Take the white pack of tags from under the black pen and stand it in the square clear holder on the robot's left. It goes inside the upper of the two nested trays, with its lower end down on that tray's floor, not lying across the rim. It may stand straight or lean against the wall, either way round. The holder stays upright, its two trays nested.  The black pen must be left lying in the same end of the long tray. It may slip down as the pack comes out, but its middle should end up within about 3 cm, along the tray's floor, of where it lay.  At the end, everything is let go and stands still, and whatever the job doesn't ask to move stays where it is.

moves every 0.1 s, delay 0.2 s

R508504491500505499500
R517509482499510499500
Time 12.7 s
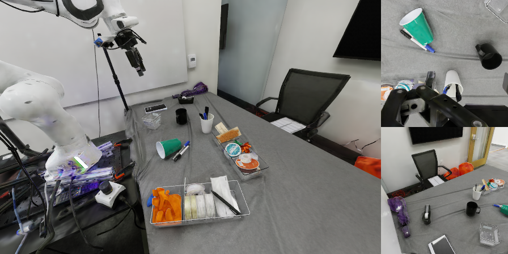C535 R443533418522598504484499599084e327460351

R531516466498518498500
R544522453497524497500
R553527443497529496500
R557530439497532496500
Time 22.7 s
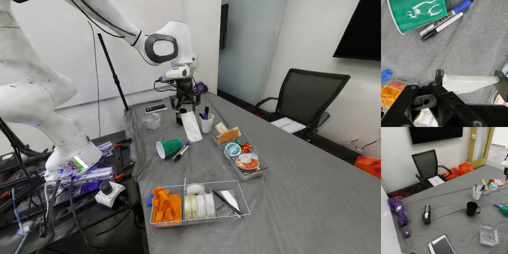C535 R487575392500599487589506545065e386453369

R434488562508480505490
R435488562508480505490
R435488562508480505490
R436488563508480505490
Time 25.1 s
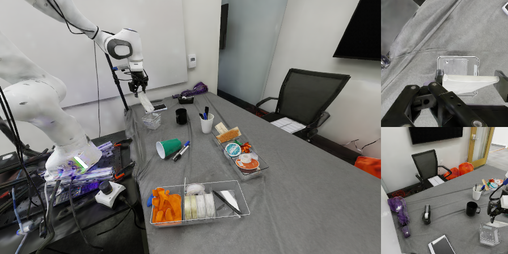C535 R413573463482598509542500591065e358451376

R500500497
R500500497
R499499497
R499499497
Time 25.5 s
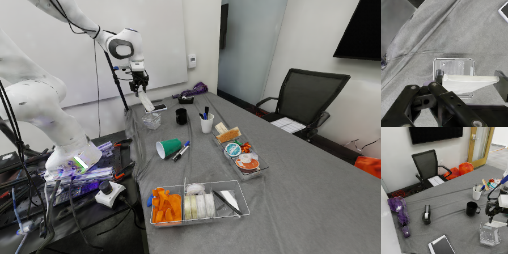C535 R413574464481598509542500591065e360451376

R499499497
R500499498
R500499498
R500499498
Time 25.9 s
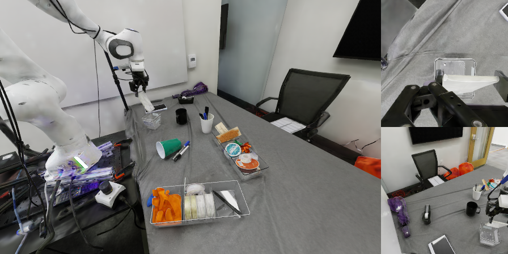C535 R413574464481598509542500591065e360451377

R500499498
R496508500501499502490
R492517502502498504490
R490529502502498505490
R490538504502498505490
R493545505502498503490
R495548506502499502490
R496549506
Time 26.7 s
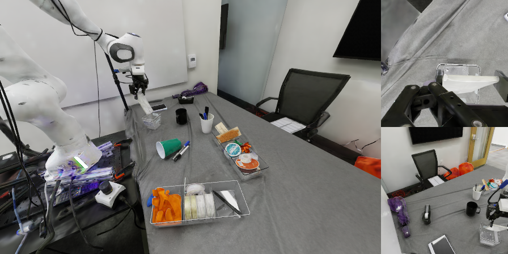C535 R410582463476597509540501592065e366451379

R497549506
R498542505
R498536504
R498530504
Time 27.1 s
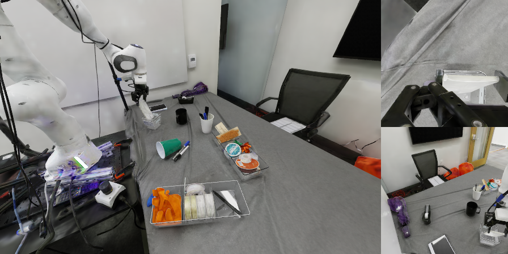C535 R409593464475596510540501592065e375453382

R498525504
R498519503
R499514503
R499510502
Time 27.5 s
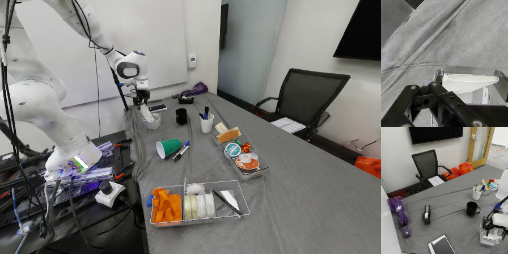C535 R409598465474596511539500592065e380454384

R500508502
R500508502
R500508502
R499507502
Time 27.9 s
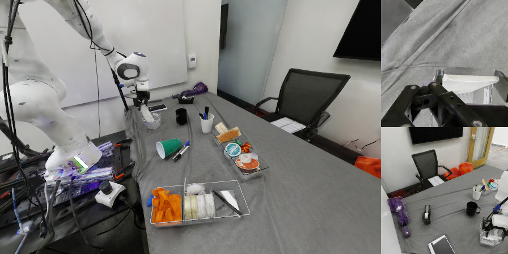C535 R409599465475596511539500592065e382455385

R498506500
R499504499
hold
hold
